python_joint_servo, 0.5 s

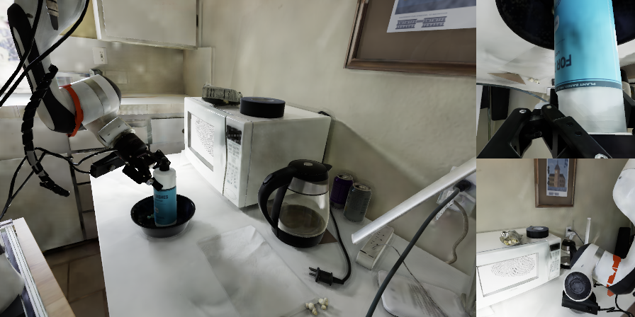R joints 5 7 26 -151 -71 115 155, 393 26 145, 31 -76 -57, 92 38 0, 61. Camera 70 -513 465, 70 61 -36, 67 -74 7
arm.servo_j([0.084, 0.120, 0.451, -2.635, -1.237, 2.013, 2.702])
arm.gripper.move(0.061)

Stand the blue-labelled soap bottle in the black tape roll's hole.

arm.servo_j([0.092, -0.118, 0.464, -2.678, -1.075, 2.020, 2.490])
arm.gripper.move(0.021)
